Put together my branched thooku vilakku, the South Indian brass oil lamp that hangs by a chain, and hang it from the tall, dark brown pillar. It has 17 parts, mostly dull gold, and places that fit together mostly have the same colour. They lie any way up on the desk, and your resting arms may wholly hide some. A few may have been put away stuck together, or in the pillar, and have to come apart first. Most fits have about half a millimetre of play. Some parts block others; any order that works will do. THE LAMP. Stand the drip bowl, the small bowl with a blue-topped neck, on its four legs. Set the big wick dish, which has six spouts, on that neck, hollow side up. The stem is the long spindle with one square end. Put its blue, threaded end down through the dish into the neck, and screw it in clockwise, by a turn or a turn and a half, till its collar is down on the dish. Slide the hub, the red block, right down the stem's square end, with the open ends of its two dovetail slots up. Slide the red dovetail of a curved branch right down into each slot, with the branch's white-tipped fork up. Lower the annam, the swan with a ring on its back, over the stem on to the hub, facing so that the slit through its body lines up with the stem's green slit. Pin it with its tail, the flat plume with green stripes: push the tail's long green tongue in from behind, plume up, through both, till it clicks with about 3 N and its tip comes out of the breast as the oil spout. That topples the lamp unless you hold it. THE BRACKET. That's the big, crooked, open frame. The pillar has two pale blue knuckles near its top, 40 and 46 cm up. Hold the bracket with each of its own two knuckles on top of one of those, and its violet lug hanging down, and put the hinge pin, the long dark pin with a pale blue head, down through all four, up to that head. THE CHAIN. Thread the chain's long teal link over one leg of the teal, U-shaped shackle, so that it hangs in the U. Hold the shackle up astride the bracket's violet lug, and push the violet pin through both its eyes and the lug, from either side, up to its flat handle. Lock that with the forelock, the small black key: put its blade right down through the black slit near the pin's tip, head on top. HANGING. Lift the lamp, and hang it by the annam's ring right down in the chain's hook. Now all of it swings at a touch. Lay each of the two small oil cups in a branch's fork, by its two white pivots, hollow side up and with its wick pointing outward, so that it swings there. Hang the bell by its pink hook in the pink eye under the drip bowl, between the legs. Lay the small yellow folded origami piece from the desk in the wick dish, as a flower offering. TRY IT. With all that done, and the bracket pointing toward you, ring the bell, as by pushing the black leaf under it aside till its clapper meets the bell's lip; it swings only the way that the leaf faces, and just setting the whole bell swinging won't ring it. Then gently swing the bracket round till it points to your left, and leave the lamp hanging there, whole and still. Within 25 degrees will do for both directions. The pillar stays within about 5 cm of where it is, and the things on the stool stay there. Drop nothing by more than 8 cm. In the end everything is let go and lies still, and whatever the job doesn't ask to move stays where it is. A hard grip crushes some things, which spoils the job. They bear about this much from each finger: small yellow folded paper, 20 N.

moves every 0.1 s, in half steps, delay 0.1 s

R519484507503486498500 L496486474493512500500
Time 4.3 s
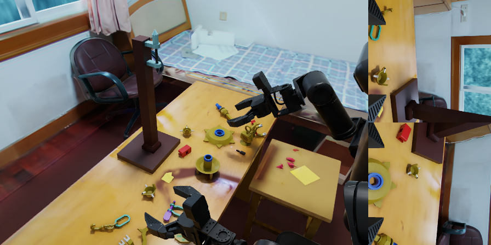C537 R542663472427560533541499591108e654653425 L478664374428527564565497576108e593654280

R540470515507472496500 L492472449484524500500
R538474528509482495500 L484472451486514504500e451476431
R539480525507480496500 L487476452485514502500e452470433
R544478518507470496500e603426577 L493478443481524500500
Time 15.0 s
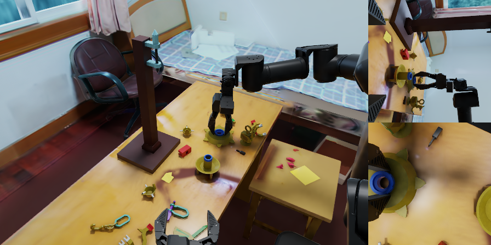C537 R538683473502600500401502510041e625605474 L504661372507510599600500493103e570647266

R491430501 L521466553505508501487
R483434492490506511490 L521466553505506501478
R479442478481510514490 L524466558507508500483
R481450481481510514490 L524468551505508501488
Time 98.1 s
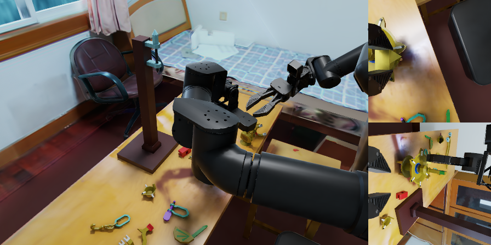C537 R562651465419537455446481582035e681581471 L526661413499600500422499438035e513586342

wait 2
L498510501499500503500
L500516500
L502518499497498502500
L502510499
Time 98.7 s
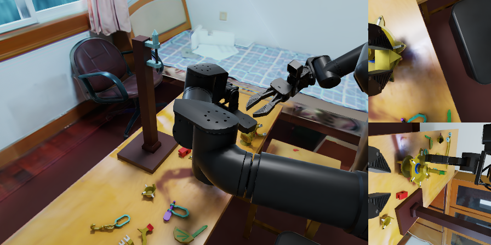C537 R562651465419537455446481582035e681581471 L525664413498600500422498438035e513587342

L500510500
L497512499
L499516498498498501500
L500514500
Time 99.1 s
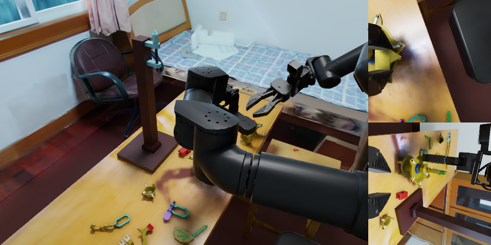C537 R562651465419537455446481582035e681581471 L525666413497600499422497437035e514588343

L500508500
L500504500
L501504497
L501504497
L499504498
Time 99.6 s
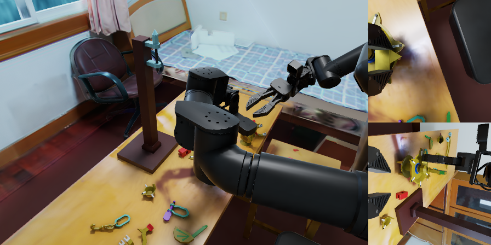C537 R562651465419537455446481582035e681581471 L525666414497600499422497437035e514588343

L499504498
L499504498
L499504498
L499504498
L499504498
L499504498
L499504498
L501504497
L501504497498500501514
L499504498498498501509
L500504500498498501506
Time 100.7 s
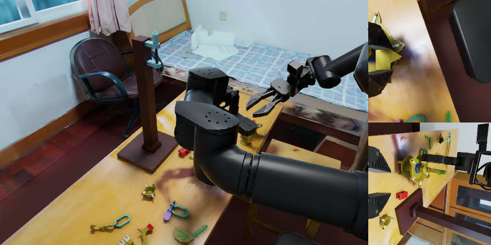C537 R562651465419537455446481582035e681581471 L525666413496600498423496437042e514588343

hold
hold
hold
L502484499
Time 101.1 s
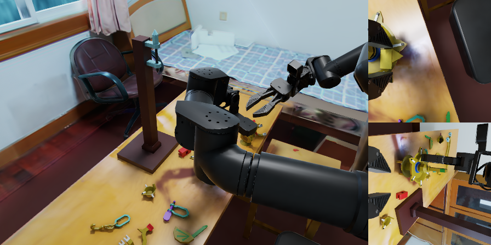C537 R562651465419537455446481582035e681581471 L525666414496600498423496437043e514588344

L502464499
L501436502
L499420505
L500446507
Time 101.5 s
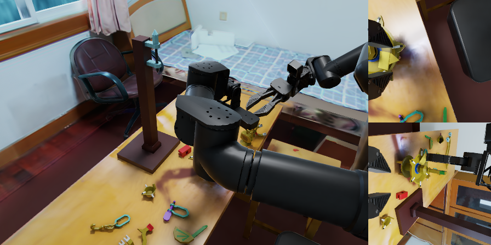C537 R562651465419537455446481582035e681581471 L526656413497600497423495436043e514584343

L499478505
L500494500
L500494500
L498494501
L498494501
L498496501
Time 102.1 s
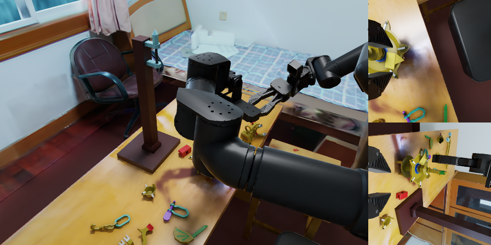C537 R562651465419537455446481582035e681581471 L526655413496600497423495436043e514582343

hold
hold
hold
R481478495496512490511 L495498489505488490500
R459458490493524481511 L489498478509474480500
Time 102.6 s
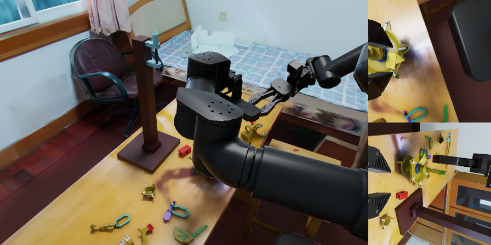C537 R560650465419542460450486586040e682578471 L525654412501600500427501432043e512583340

R467454488498516489508 L490502483506482487500
R469454484498514489514 L497504483506484487500
R460454489495526480512 L496502479509474480500
R466452486498514489508 L490502480504480488500
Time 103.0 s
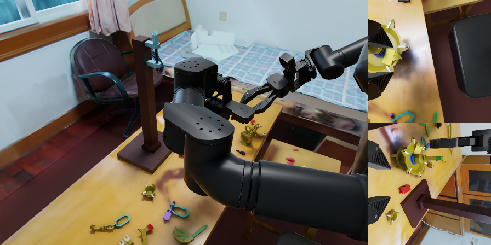C537 R554644463419550470463494593054e684574469 L523654409511599506439511422043e509584331

R466452483498514489514 L497502483506482487500
R459454490496526482512 L496500482509476480500
R462452481499512491509 L489502481503482486500
R464452482499512491511 L495502484506482487500
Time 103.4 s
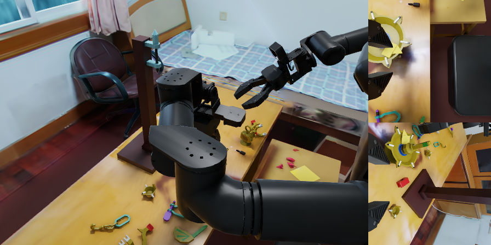C537 R547636461421558480476501597068e680575471 L521653405520597513453521414043e506587319

R458454488495526480509 L495500480509474480500
R462450483498514492506 L490504480506482487500
R458452486499512494500 L494504483506482487500
R457468491495526480500 L495500480509474480500
